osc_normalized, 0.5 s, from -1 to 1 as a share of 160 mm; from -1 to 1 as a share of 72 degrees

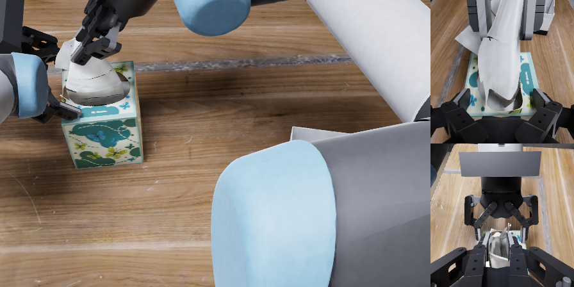R 613 149 233, -5 61 -79, 100 7 -1, 21. L 615 178 137, 5 -73 -69, -100 -7 -1, 85. Camera 5 -3 879, 56 -3 -83, -5 -100 0

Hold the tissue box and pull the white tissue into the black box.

[-0.029, -0.104, 0.600, -0.036, 0.001, -0.012, 0.99, 0.000, 0.000, 0.000, 0.000, 0.000, 0.000, -1.00]
